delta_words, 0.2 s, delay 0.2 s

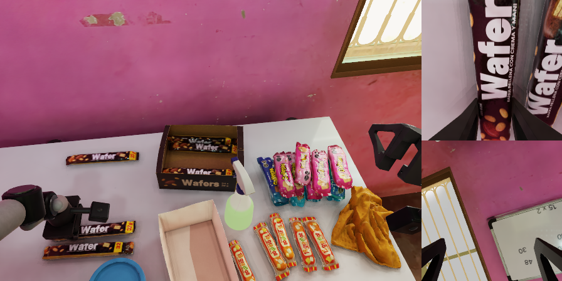R 291 363 310, -14 39 91, -94 -34 0, 89. L -348 759 333, 1 100 0, 9 0 -100, 32. Camera 778, 0 77 64, 100 0 0

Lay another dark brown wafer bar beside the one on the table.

R right 2 down 2 L right 1 up 1 away 2 tipaway 1 cw 1 close 2
